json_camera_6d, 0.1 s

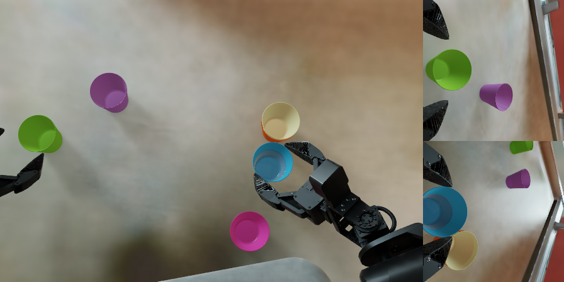R 115 36 924, -54 -44 72, 73 -67 14, 78. L -374 -1 954, 41 -54 73, 86 51 -10, 92. Camera 1046, 0 -19 -98
{"right": {"position": [0.115, 0.036, 0.924], "rotation": [-0.420, -0.597, -0.684, 0.726, -0.673, 0.141], "gripper": 0.078}, "left": {"position": [-0.374, -0.001, 0.954], "rotation": [0.318, -0.669, -0.672, 0.857, 0.506, -0.099], "gripper": 0.092}}

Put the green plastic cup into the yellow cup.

{"right": {"position": [0.115, 0.027, 0.896], "rotation": [-0.437, -0.575, -0.691, 0.702, -0.699, 0.138], "gripper": 0.065}, "left": {"position": [-0.362, -0.016, 0.976], "rotation": [0.321, -0.668, -0.671, 0.855, 0.509, -0.098], "gripper": 0.092}}
